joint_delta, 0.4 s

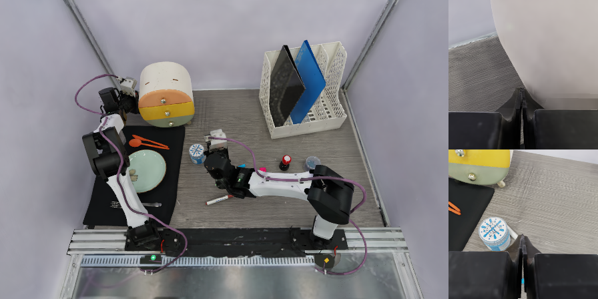R joints 66 99 63 17 51 14, 297 72 185, 95 25 -21, 26 -97 1, 0. L joints 19 127 93 7 37 16, 592 411 104, 86 -34 -37, -36 -93 3, 0. Camera -160 8 963, 50 3 -87, 0 -100 -3

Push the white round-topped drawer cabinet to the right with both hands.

R500500500488500505500 L498532558438546535500
